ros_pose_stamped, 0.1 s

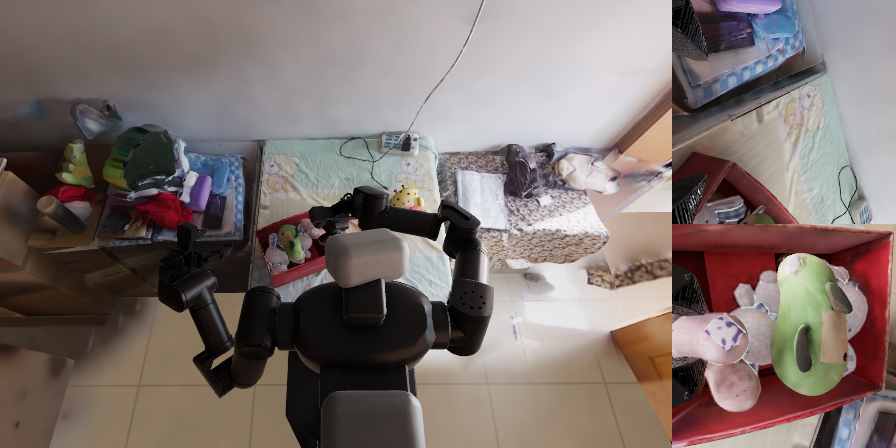R 425 124 120, 3 50 -87, 95 25 18, 31. L 374 448 222, 75 -29 -59, -38 -92 -3, 92. Camera -187 48 1382, 46 1 -89, 0 -100 -1
right_pose: {position: {x: 0.4245, y: 0.1241, z: 0.1204}, orientation: {x: -0.570, y: -0.780, z: -0.219, w: 0.138}}
right_gripper: {position: 0.0314}
left_pose: {position: {x: 0.3740, y: 0.4482, z: 0.2220}, orientation: {x: 0.872, y: -0.182, z: 0.448, w: 0.075}}
left_gripper: {position: 0.0924}

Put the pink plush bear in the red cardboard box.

right_pose: {position: {x: 0.4247, y: 0.1233, z: 0.1209}, orientation: {x: -0.571, y: -0.780, z: -0.218, w: 0.137}}
right_gripper: {position: 0.0000}
